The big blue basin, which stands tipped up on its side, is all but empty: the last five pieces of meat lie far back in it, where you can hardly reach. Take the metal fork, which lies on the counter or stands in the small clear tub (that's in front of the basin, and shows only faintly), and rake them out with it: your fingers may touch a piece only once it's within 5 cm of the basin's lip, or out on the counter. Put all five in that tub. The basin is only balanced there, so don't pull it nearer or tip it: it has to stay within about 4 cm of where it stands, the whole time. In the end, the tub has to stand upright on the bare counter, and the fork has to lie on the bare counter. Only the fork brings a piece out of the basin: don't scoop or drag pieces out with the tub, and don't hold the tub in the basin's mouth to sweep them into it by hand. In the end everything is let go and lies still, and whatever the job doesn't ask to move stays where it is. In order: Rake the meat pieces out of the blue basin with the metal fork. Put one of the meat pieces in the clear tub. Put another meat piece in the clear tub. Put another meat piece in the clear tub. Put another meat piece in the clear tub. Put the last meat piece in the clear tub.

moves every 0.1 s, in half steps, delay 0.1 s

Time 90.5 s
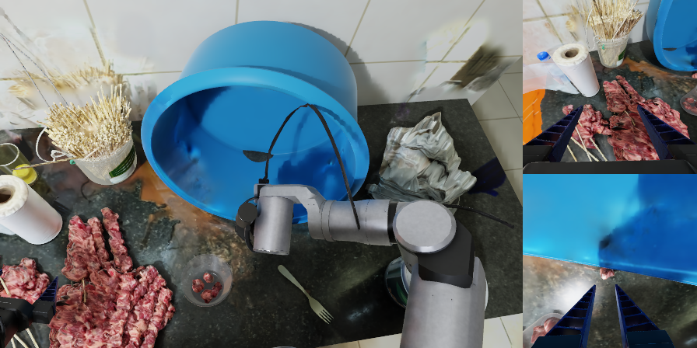C562 R531728324499596527600500503037e580621289 L415691288507557582599503490103e417665170

hold
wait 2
R500512504500500500508
R501524506500500500508
R498530505500500500505
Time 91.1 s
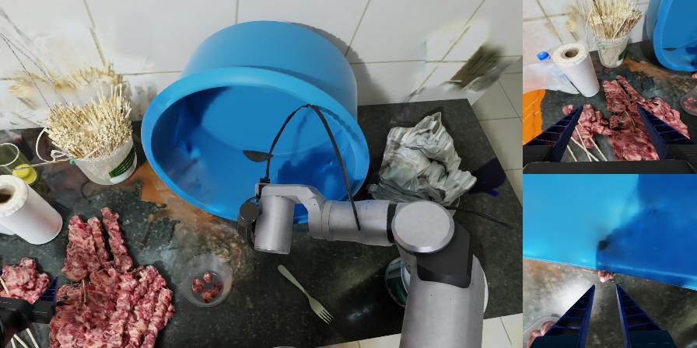C562 R531730325499596527600500503043e580622289 L415691288507557582599503490103e417665170

R499518503
R500516504e503526497
R499520507e503530497
R497524503
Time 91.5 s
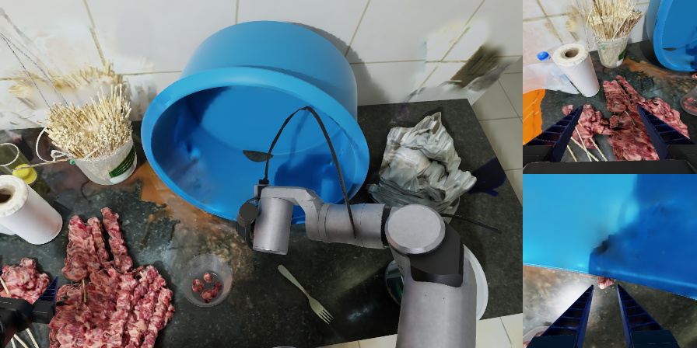C562 R531735326499596527600500503044e579626289 L415691288507557582599503490103e417665170

R497520503
R497514503
R498510501
R498504501500500500494
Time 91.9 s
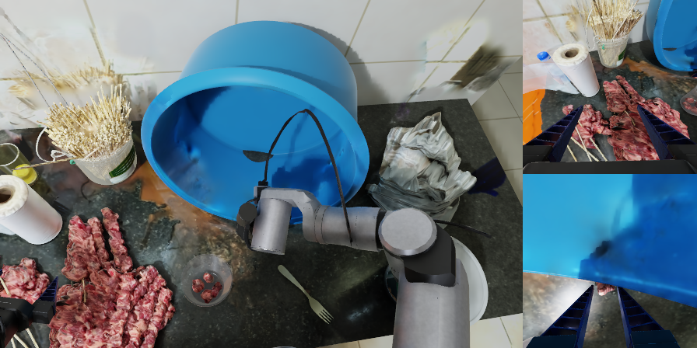C562 R531737327499596527600500503044e578629289 L415691288507557582599503490103e417665170

R499502498500500500494
R499500498500500500488
R499500498500500500488
R499500498500500500488
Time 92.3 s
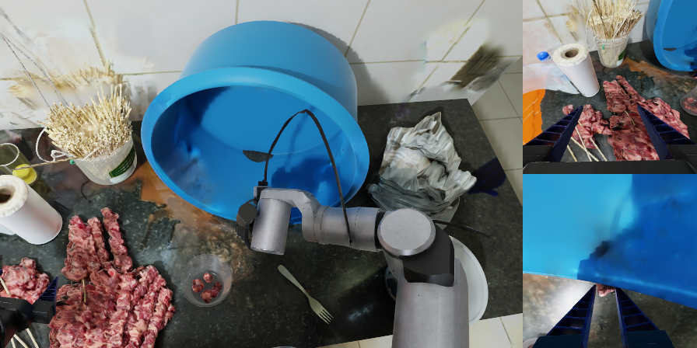C562 R531738327499596528600500503033e578630289 L415691288507557582599503490103e417665170

R499500498500500500488
R500500500500500500488
R500500500500500500488
R500500500500500500490
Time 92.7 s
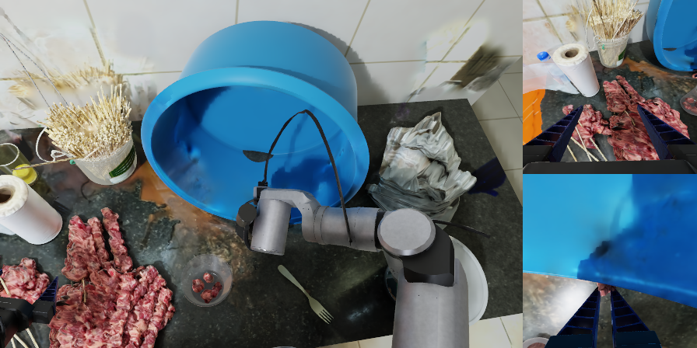C562 R531738327499596528600500503018e578630289 L415691288507557582599503490103e417665170

R500500500500500500491
R500500500500500500494
R500500500500500500494
R500500500500500500504
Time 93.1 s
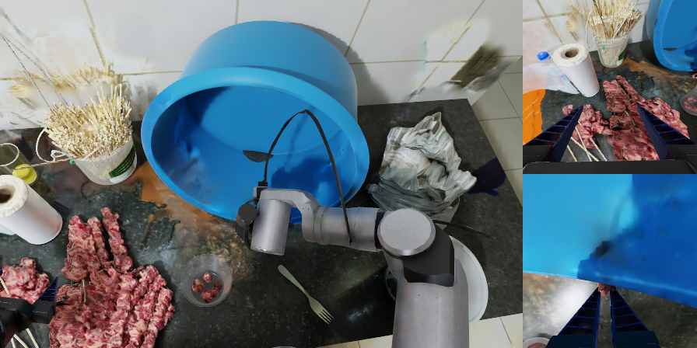C562 R531738327499596528600500503017e578629289 L415691288507557582599503490103e417665170

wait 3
R499488498
R499478494
R497472495
R497472495
